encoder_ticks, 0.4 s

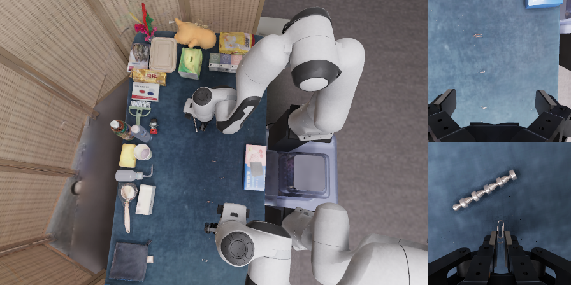R joints -10 20 15 -141 -11 160 -20, 467 -194 33, -2 2 -100, -19 -98 -2, 7. L joints -1 -41 -1 -153 1 113 46, 338 245 326, 3 2 -100, -100 3 -3, 85. Camera 394 123 1225, 2 -18 -98, -99 -11 0
1930,2272,2219,438,1926,3863,1816,7,2041,1584,2041,311,2054,3338,2566,85

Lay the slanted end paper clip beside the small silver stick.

1952,2294,2195,460,1890,3868,1851,0,2041,1584,2041,311,2054,3338,2566,85
